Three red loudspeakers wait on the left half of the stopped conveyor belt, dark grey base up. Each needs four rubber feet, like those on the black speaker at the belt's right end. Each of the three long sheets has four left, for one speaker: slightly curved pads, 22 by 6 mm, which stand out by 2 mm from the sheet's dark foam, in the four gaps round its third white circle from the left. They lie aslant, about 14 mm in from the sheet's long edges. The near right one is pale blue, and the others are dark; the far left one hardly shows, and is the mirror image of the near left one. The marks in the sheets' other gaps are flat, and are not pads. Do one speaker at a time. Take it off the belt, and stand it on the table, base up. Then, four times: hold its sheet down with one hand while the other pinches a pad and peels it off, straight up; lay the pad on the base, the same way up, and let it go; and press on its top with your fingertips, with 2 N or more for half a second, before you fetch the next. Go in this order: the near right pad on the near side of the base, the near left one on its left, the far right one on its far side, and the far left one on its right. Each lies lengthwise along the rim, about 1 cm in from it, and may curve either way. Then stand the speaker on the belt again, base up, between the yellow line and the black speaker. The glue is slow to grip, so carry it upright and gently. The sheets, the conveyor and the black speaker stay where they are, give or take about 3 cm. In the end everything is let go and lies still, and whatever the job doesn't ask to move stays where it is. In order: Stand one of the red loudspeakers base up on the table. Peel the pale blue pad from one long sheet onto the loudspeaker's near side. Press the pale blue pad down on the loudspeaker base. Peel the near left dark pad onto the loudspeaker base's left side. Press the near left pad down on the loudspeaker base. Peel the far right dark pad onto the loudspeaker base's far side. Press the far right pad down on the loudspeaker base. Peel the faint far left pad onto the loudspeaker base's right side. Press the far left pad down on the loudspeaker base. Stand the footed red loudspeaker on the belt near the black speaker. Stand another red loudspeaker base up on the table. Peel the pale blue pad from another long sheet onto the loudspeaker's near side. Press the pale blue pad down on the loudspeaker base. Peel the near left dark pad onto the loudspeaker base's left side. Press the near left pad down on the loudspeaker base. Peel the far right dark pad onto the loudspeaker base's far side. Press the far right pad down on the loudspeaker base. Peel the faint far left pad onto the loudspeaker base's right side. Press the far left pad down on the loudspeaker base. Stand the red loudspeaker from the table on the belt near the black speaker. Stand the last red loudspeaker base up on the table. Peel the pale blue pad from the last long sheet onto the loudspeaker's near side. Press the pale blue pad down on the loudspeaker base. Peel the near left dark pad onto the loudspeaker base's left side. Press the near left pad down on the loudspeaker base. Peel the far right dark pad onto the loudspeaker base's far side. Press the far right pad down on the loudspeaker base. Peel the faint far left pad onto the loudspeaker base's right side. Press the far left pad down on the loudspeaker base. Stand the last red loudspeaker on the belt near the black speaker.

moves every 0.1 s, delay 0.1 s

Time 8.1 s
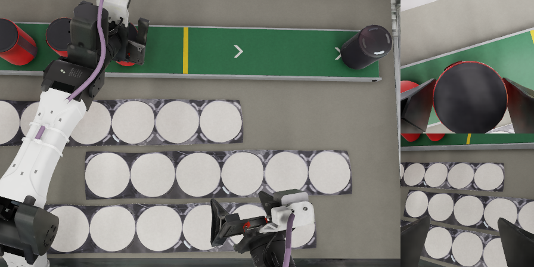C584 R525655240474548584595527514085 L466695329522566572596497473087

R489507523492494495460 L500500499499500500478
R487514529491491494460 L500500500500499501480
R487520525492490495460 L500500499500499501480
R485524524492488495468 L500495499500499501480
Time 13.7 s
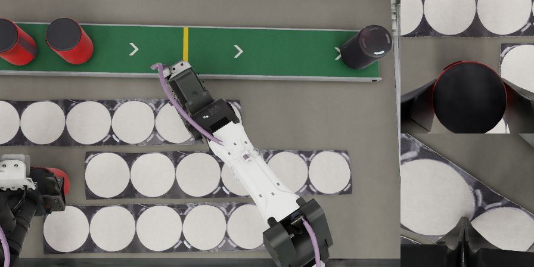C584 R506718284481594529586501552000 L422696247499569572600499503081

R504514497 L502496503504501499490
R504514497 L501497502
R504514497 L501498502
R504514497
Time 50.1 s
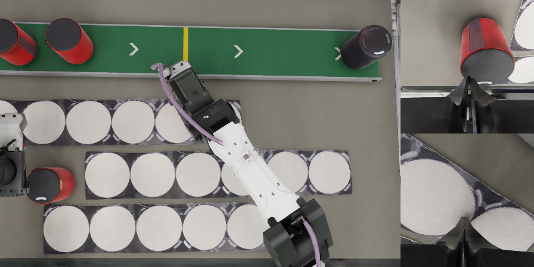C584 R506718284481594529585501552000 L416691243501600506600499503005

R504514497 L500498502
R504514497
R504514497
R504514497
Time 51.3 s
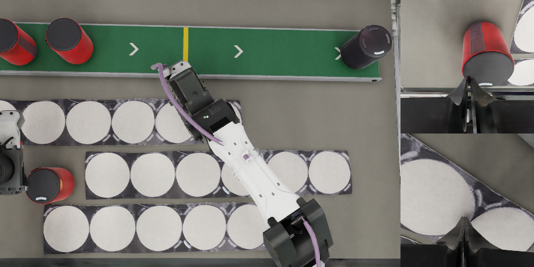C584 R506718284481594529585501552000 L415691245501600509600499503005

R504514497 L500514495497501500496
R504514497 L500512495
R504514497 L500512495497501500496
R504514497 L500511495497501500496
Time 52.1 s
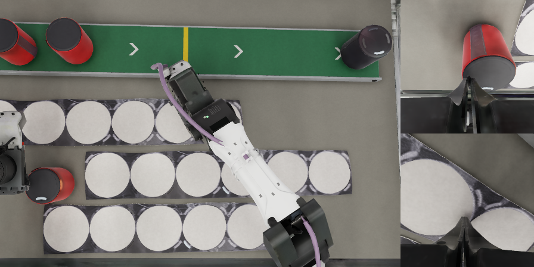C584 R506718284481594529585501552000 L415693244501600509600499503005

R504514497 L500506498
R504514497 L500504500
R504514497 L500502500
R504514497
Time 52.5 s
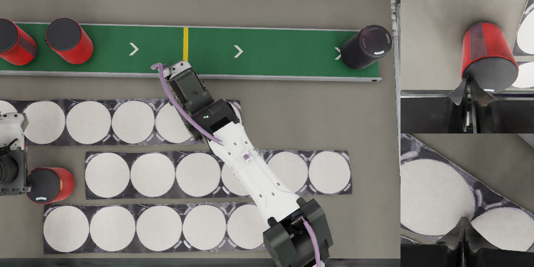C584 R506718284481594529585501552000 L415694244501600507600499503005

R504514497
R504514497
R504514497 L500500499500501500514
R504514497 L500500499500500500511
R504514497 L500500499500500500509
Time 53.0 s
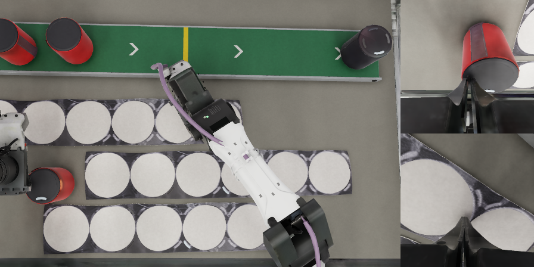C584 R506718284481594529585501552000 L415695243501600507600499503010

R504514497
R504514497
R504514497
R504514497 L500493500503500500500
R504514497 L500487501506500500500
R504514497 L499486501506500500500
R504514497 L498486501506500500500
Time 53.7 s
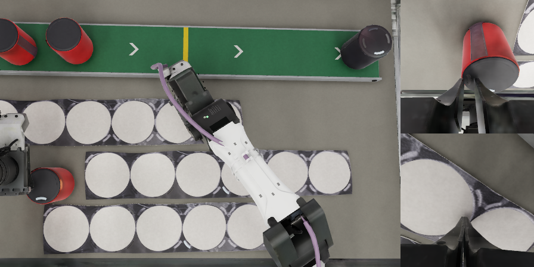C584 R506718284481594529585501552000 L415694243501600508600499503015

R504514497 L496492501504500500500
R504514497 L494497500
R504514497 L495498500
R504514497 L496498501
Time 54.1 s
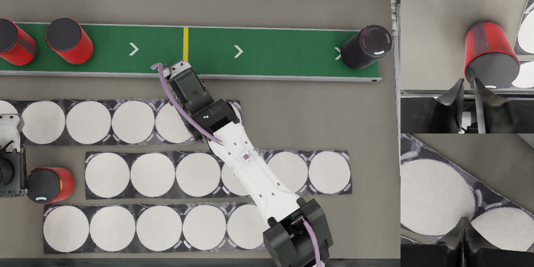C584 R506718284481594529585501552000 L414693243500599510600499503015

R504514497 L499497502
R504514497 L499496502
R504514497 L500496502
R504514497 L500496502
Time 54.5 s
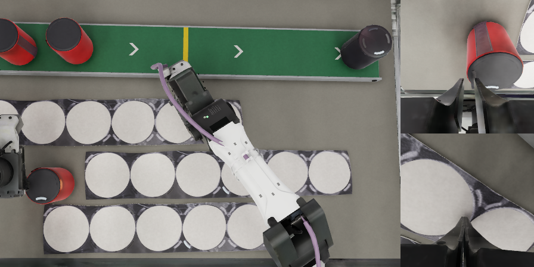C584 R506718284481594529585501552000 L413693243500599510600499503015

R504514497 L500496502
R504514497 L500496501
R504514497 L500497501
R504514497
R504514497
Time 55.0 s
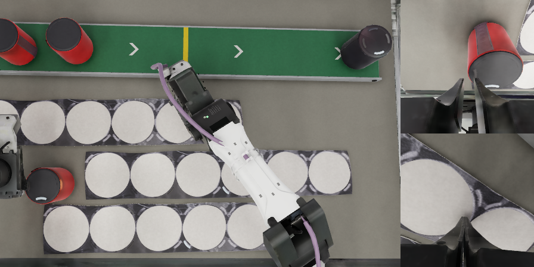C584 R506718284481594529585501552000 L413692243500599512600500503015

R504514497
R504514497
R504514497 L501504501498500499495
R504514497 L501507500496500499495
R504514497 L501509500496500499500
R504514497 L501511500494500499500
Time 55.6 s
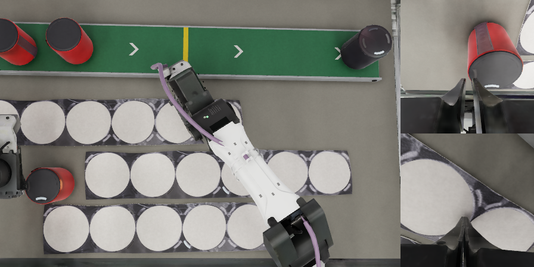C584 R506718284481594529585501552000 L413692243500599512600500503011

R504514497 L501513500494500499500
R504514497 L501512500494500499500
R504514497 L501509500495500499500
R504514497 L500506500497500499500
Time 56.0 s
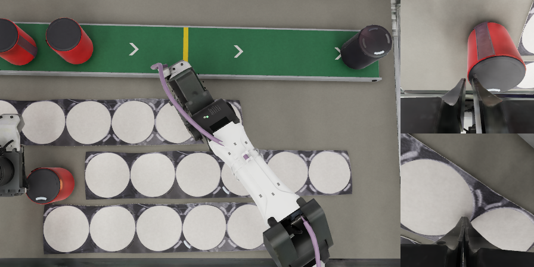C584 R506718284481594529585501552000 L413694243500600508600499503011

R504514497 L500505500497500499500
R504514497 L501505500497500499500
R504514497 L501505500497500499500
R504514497 L501505500497500500500
R504514497 L501505500
R504514497 L500505500
R504514497 L501505500
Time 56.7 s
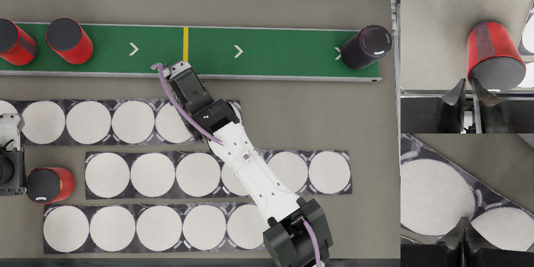C584 R506718284481594529585501552000 L413695243501600507600499503011

R504514497 L501505500
R504514497 L500505500
R504514497 L501505500
R504514497 L500505500
R504514497 L501505500
R504514497 L500492501504500500500
R504514497 L500480501509500501500
R504514497 L500471501513500502500
R504514497 L501464500516500502500
R504514497 L505467506514497502500
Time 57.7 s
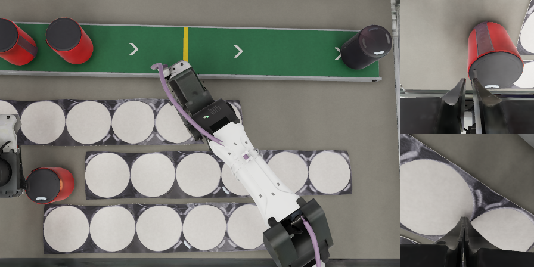C584 R506718284481594529585501552000 L413691243500599513600500503011

R504514497 L510474513510494501500
R504514497 L518487525507491501500
R504514497 L525495533507487500500
R504514497 L526502533506486501500
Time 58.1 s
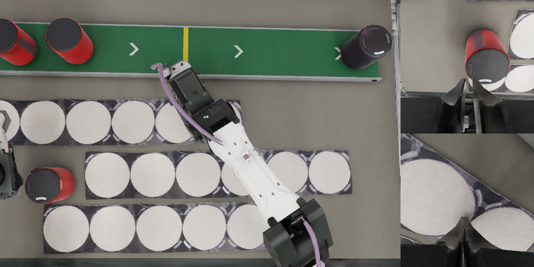C584 R506718284481594529585501552000 L416684247499597524600500506011

R504514497 L524506537508483501500
R504514497 L523505541510482502500
R504514497 L524505546512481502500
R504514497 L518502537511484502500
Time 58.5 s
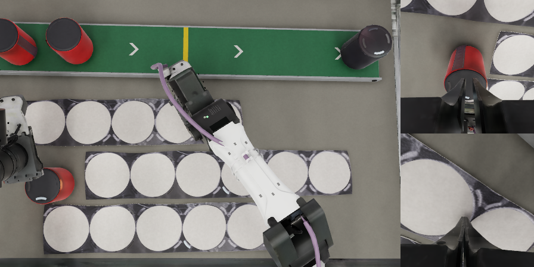C584 R506718284481594529585501552000 L424688255496597525599500517011

R504514497 L518504537511484503500
R504514497 L518505538511483503500
R504514497 L523508544512482504500
R504514497 L519505536510485503500
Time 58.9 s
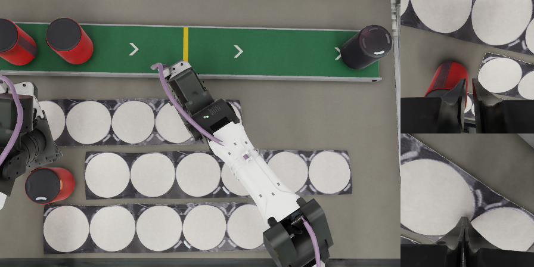C584 R506718284481594529585501552000 L429692264491595529596500528011

R504514497 L518506536511485503500
R504514497 L518505538512483503500
R504514497 L522509543513482504500
R504514497 L518506535511486503500
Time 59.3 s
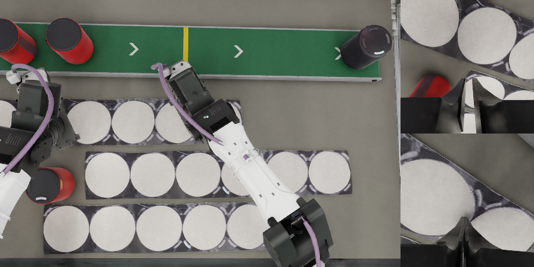C584 R506718284481594529585501552000 L435697273486593533592501539011

R504514497 L518508533511485504500
R504514497 L517508535512484504500
R504514497 L521510541513482505500
R504514497 L518509533511486504500
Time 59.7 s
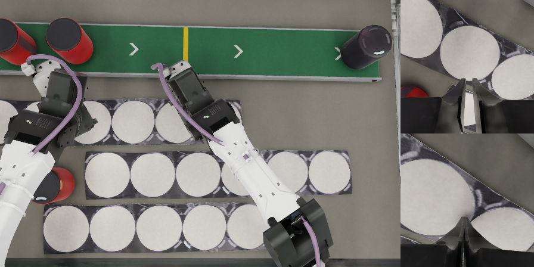C584 R506718284481594529585501552000 L441702281479591535587501549011

R504514497 L514509527510485505500
R504514497 L509506524511484505500
R504514497 L509505525511484505500
R504514497 L510507522510486505500
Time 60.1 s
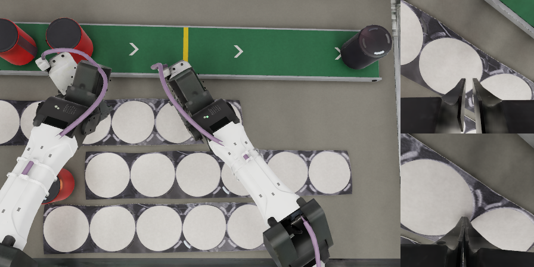C584 R506718284481594529585501552000 L445708288473589537581501558011

R504514497 L508503516509489504500
R504514497 L504501513508491504500
R504514497 L502500510508492504500
R504514497 L502501510508493504500
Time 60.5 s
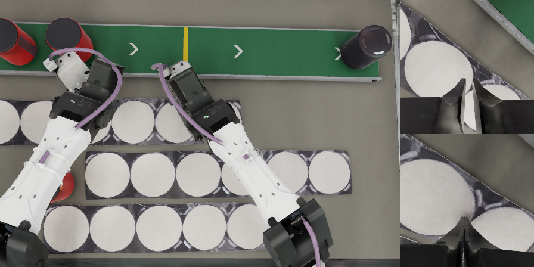C584 R506718284481594529585501552000 L447712291468587537576501565011

R504514497 L503503509507494504500
R504514497 L503504508506495504500
R504514497 L503505506506495504500
R504514497 L502504505505496504500
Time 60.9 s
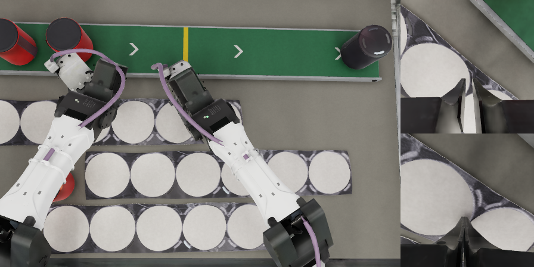C584 R506718284481594529585501552000 L447714292466586538574500567011

R504514497 L502501505505496503500
R504514497 L501500503504497503500
R504514497 L501500502504497503500
R504514497 L500500502503497504500
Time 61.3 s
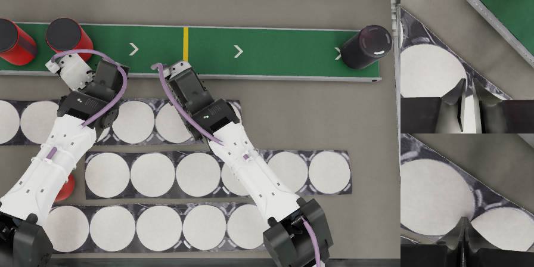C584 R506718284481594529585501552000 L448714293465585539573499568011

R504514497 L500500501503498504500
R504514497 L500500500502498503500
R504514497 L500500500502499502500
R504514497
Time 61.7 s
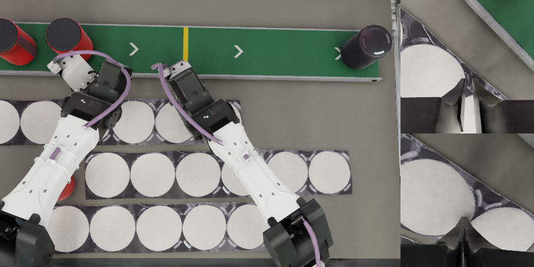C584 R506718284481594529585501552000 L448714293463584540572499569011

R504514497
R504514497
R504514497
R504514497
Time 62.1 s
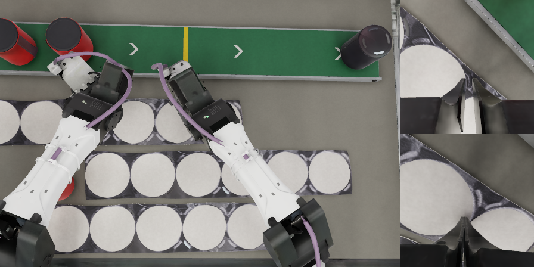C584 R506718284481594529585501552000 L448715293461583541571499570011

R504514497 L502501500500500500507
R504514497 L503504501500500500507
R504514497 L503506501500500500506
R504514497 L503508501
R504514497 L501510500
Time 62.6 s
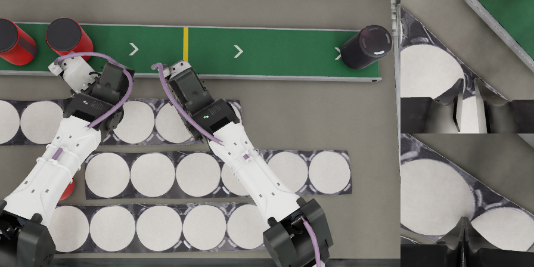C584 R506718284481594529585501552000 L448715294461583541571498570017

R504514497 L500511499
R504514497 L500509498
R504514497 L500506499
R504514497 L501504500
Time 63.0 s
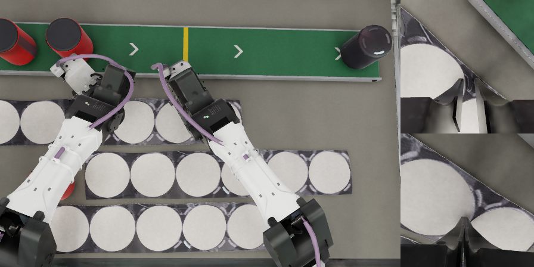C584 R506718284481594529585501552000 L448717293461583541571499570017

R504514497 L501503501
R504514497 L501503500
R504514497 L501503500
R504514497 L501502500
R504514497
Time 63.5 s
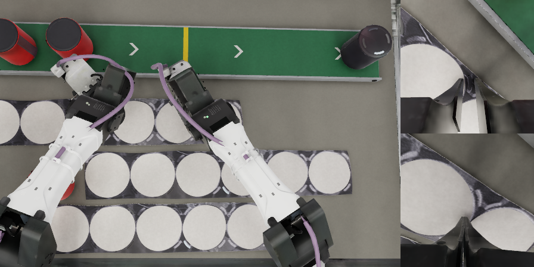C584 R506718284481594529585501552000 L448717293461583541571499570017

R504514497
R504514497
R504514497
R504514497 L501501500499500499482
R504514497 L501501500499500499482
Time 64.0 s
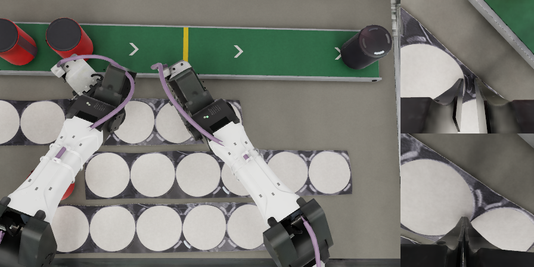C584 R506718284481594529585501552000 L448717293461582541571498570014

R504514497 L499501499499500500490
R504514497
R504514497
R504514497
R504514497
R504514497
R504514497 L501490501501501498496
R504514497 L502478504504501497496
R504514497 L503467505507501496496
R504514497 L505456507509501495496
R504514497 L502447503509498495496
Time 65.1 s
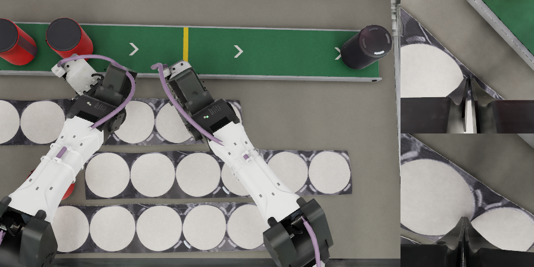C584 R506718284481594529585501552000 L448717293461582541571499570005

R504514497 L499440499508495496496
R504514497 L489435485507488497496
R504514497 L479436471505482498496
R504514497 L471444460504479500496
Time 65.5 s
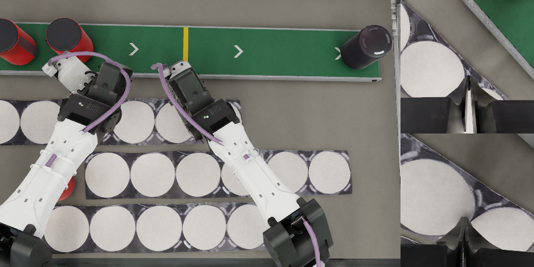C584 R506718284481594529585501552000 L448707292461582542568494573005

R504514497 L468450457503479501496
R504514497 L464459456502478502496
R504514497 L469471465501483503496
R504514497 L467475464500482504496
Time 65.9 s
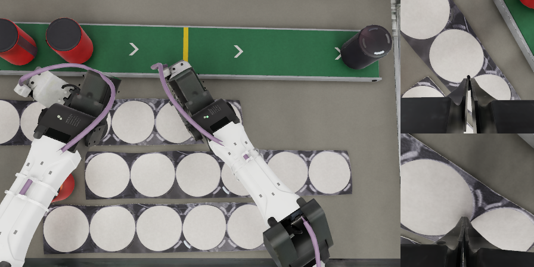C584 R506718284481594529585501552000 L443696282457583535554493584005

R504514497 L466475462501482504496
R504514497 L463473456501481504496
R504514497 L467473464502484504496
R504514497 L467472465503484503496
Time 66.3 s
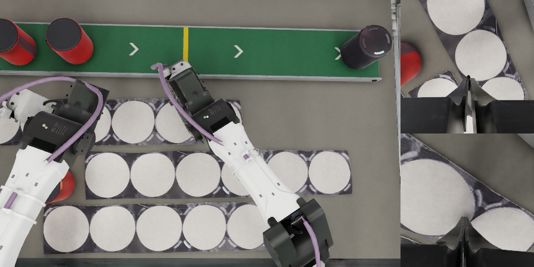C584 R506718284481594529585501552000 L436693272452584525541496591005

R504514497 L467476463502483503496
R504514497 L464479456500482504496
R504514497 L469480463500485504496
R504514497 L472483466501485503496
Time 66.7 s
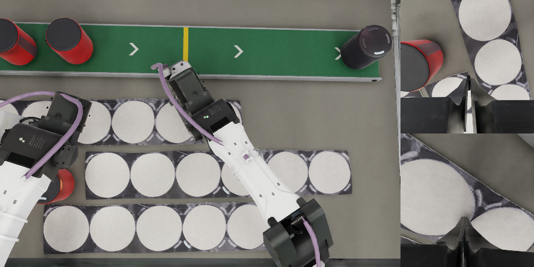C584 R506718284481594529585501552000 L429689263448584517527497596005

R504514497 L475486468501485503496
R504514497 L475489468500485503496
R504514497 L477489471500486503496
R504514497 L481489475500489503496
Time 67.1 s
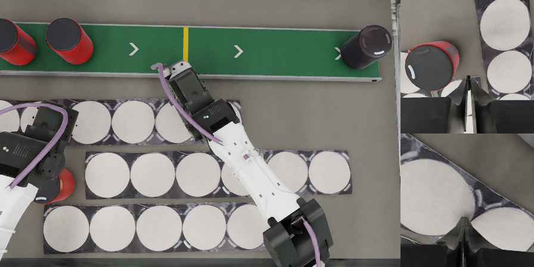C584 R506718284481594529585501552000 L424687256446584509514498599005

R504514497 L485493479500491502496
R504514497 L487496482501492502496
R504514497 L488498484501493502496
R504514497 L489499485501493501496
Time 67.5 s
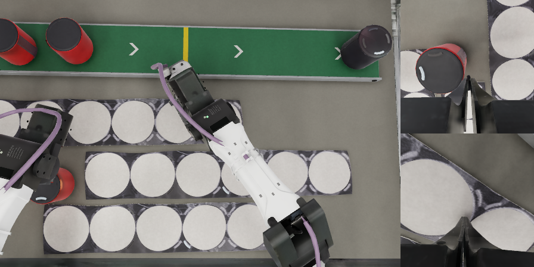C584 R506718284481594529585501552000 L421688253445583504506499600005

R504514497 L490499486501493501496
R504514497 L491499487501493501496
R504514497 L492497489501495501496
R504514497 L494496490501496500496
